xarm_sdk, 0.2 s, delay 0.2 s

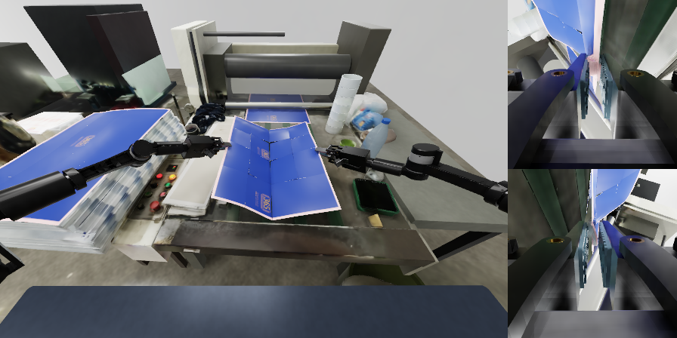R 741 -301 140, 71 63 -30, 2 41 91, 9. L 754 128 163, 63 -64 -44, 2 58 -81, 9. Base. Camera 110 1 647, 71 0 -70, 0 -100 -1
right.set_servo_cartesian([741.5, -301.1, 139.8, 108.4, 16.4, 136.9])
right.set_gripper_position(87)
left.set_servo_cartesian([754.4, 127.6, 163.0, -118.4, 22.2, -147.0])
left.set_gripper_position(87)
base.move(0.0, 0.0, 0.0)

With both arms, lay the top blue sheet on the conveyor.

right.set_servo_cartesian([747.7, -316.9, 130.0, 110.0, 17.7, 137.3])
right.set_gripper_position(0)
left.set_servo_cartesian([760.9, 107.7, 153.2, -120.4, 23.7, -148.0])
left.set_gripper_position(0)
base.move(0.1, 0.0, 0.0)
